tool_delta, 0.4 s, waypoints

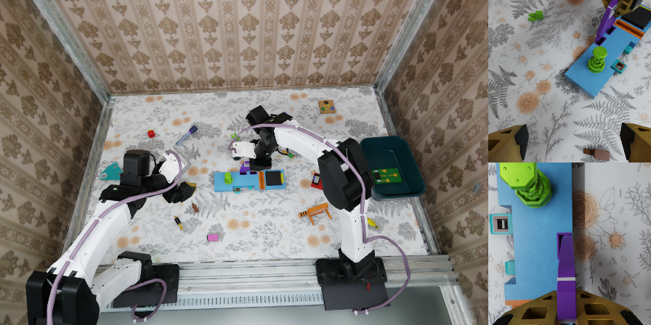R 7 867 481, -34 94 0, -4 -2 100, 8. L -198 790 395, 54 67 51, 69 0 -73, 67. Camera 939, -2 87 49, 100 2 0

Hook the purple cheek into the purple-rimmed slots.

R496494509501499501492 L500500500500500500499
